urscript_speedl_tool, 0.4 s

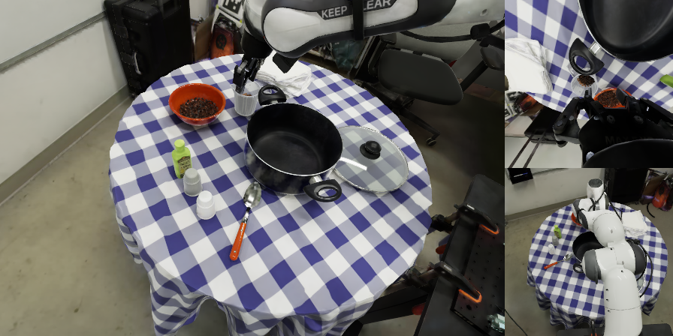R 31 436 597, -12 98 14, -49 6 -87, 57. Camera 573, 9 80 59, 99 -11 0

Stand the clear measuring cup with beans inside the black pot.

speedl(in_tool([0.001, 0.001, -0.001, 0.00, 0.00, 0.00]), a=5)
rq_move(84)
